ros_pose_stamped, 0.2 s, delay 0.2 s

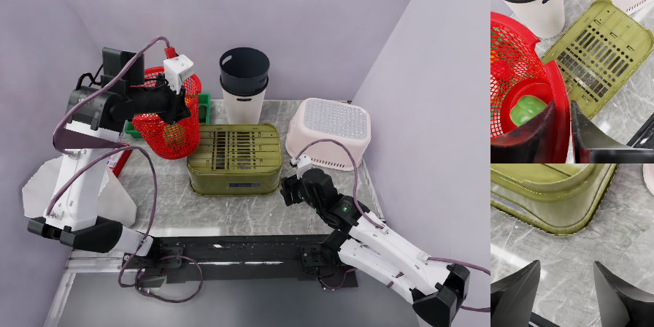R 206 -167 151, 73 36 -58, 44 -90 -1, 60. L 318 151 409, 61 -58 -54, -73 -68 -7, 15. Camera -124 7 864, 51 -3 -86, -2 -100 2
right_pose: {position: {x: 0.2065, y: -0.1669, z: 0.1510}, orientation: {x: -0.865, y: -0.199, z: -0.447, w: 0.107}}
right_gripper: {position: 0.0599}
left_pose: {position: {x: 0.3175, y: 0.1511, z: 0.4091}, orientation: {x: 0.798, y: -0.364, z: 0.453, w: 0.160}}
left_gripper: {position: 0.0153}

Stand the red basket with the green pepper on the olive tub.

right_pose: {position: {x: 0.2063, y: -0.1670, z: 0.1509}, orientation: {x: -0.866, y: -0.199, z: -0.447, w: 0.107}}
right_gripper: {position: 0.0601}
left_pose: {position: {x: 0.2896, y: 0.0835, z: 0.4229}, orientation: {x: 0.723, y: -0.467, z: 0.463, w: 0.210}}
left_gripper: {position: 0.0000}
